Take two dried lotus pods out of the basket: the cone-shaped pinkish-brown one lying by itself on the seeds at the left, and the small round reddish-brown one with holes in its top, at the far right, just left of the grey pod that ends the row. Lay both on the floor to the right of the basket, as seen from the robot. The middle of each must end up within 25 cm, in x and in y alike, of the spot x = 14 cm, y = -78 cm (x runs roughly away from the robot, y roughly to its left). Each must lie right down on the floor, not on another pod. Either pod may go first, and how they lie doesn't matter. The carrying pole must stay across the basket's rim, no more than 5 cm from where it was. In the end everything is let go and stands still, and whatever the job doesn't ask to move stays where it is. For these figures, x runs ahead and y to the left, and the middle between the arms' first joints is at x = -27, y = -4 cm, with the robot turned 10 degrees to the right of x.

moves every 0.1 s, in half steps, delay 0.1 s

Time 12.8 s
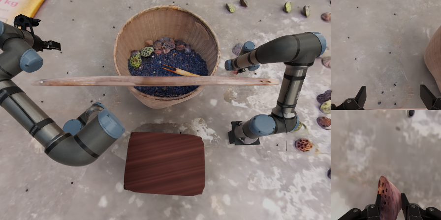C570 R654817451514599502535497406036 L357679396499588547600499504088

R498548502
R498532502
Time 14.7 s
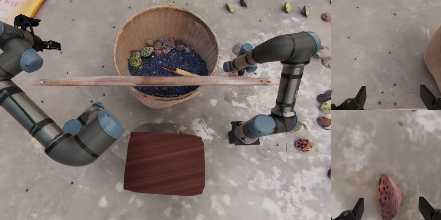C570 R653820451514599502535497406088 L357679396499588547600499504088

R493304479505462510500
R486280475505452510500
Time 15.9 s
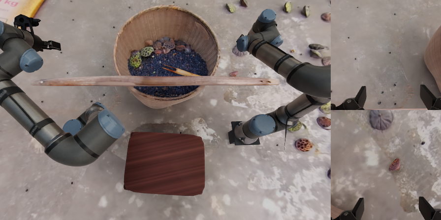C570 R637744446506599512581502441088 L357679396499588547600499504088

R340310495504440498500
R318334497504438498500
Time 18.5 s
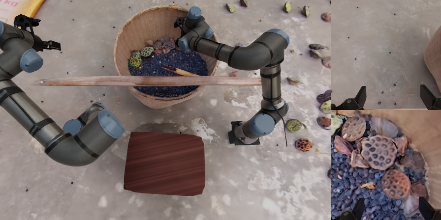C570 R531762477484597516572500570088 L357679396499588547600499504088

hold
hold
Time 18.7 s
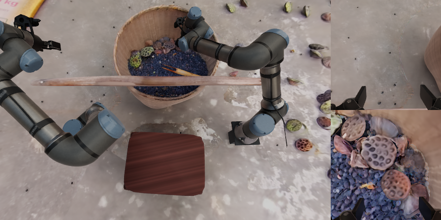C570 R531763477484597516571500570088 L357679396499588547600499504088

hold
hold
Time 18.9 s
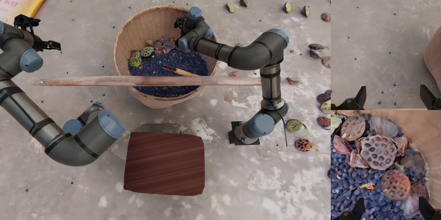C570 R531763477484597516571500570088 L357679396499588547600499504088

hold
R501518510
R502536522
R500570532
R497596540500502498500
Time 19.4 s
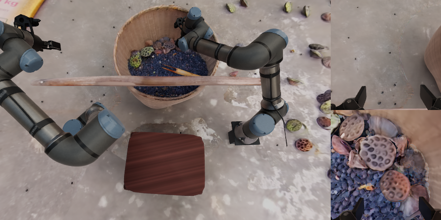C570 R531765478484597516572501570088 L357679396499588547600499504088

R493604536
R492602529
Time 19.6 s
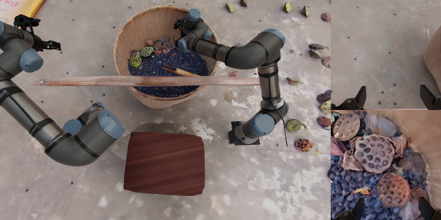C570 R531770480484598516572500570088 L357679396499588547600499504088

R492586522
R493570516
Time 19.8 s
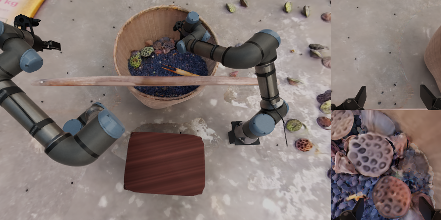C570 R530776482485598516572500570088 L357679396499588547600499504088

R495548510
R498530506
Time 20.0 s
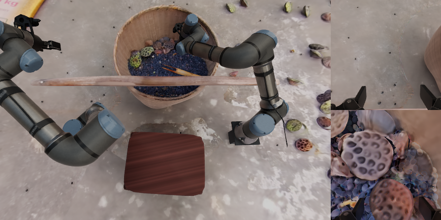C570 R530781483485598516572500569088 L357679396499588547600499504088

R498518504
R500510502
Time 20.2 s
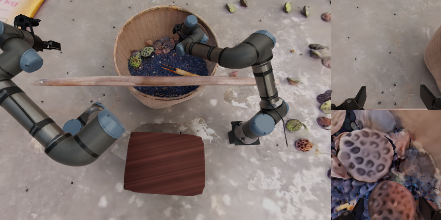C570 R529783484485598516572500569088 L357679396499588547600499504088

R500504502500500500460
R500500500500500500460
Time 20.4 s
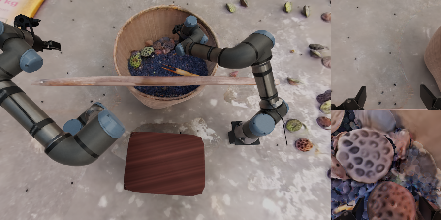C570 R529784484485598516572500569088 L357679396499588547600499504088

R500498500500500500460
hold
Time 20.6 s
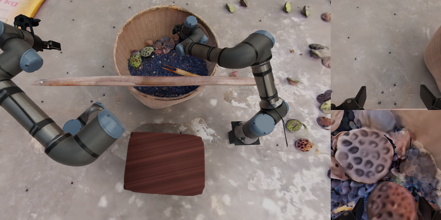C570 R529784484485598516572500569081 L357679396499588547600499504088

R500496500500500500460
R500496498500500500460
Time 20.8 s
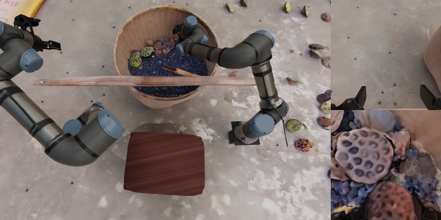C570 R529784484485598516572500569070 L357679396499588547600499504088

R500498498500500500460
R500498498500500500460
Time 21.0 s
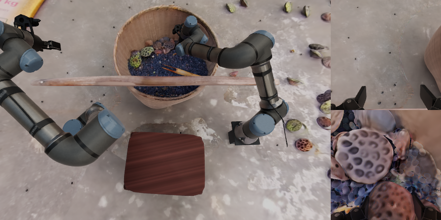C570 R529784484485598516572500569070 L357679396499588547600499504088

hold
R502478496
R504458494
R506416478
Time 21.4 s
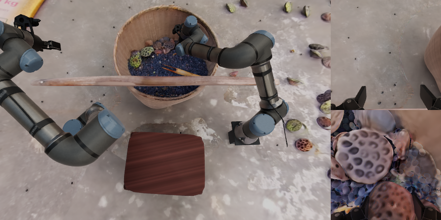C570 R529783484485598516572500569070 L357679396499588547600499504088

R506378466
R508344448502500498490
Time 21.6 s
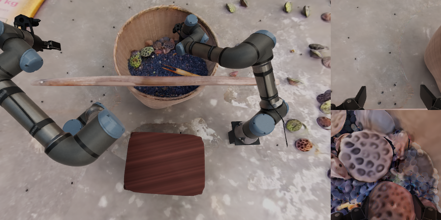C570 R530780483485598516572500569070 L357679396499588547600499504088

R509320432
R511334435
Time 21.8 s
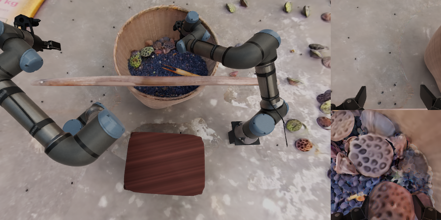C570 R530771481485598516572500569070 L357679396499588547600499504088

R512356441
R509400457
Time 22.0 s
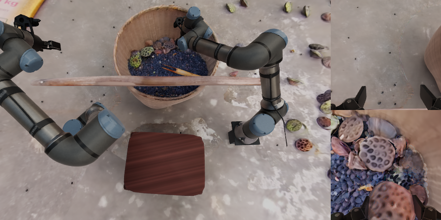C570 R530763478486598516572499569070 L357679396499588547600499504088

R506436472
R503464482
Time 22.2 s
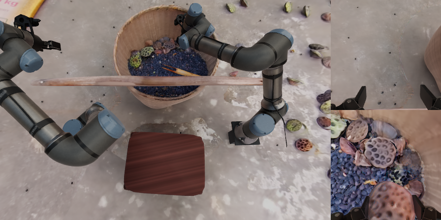C570 R531754474486598517572499569070 L357679396499588547600499504088

R501480490
R500488494
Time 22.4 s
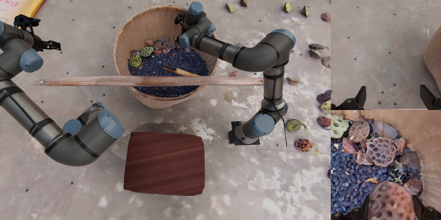C570 R532752474486598517572499569070 L357679396499588547600499504088

R500492496
R500496496
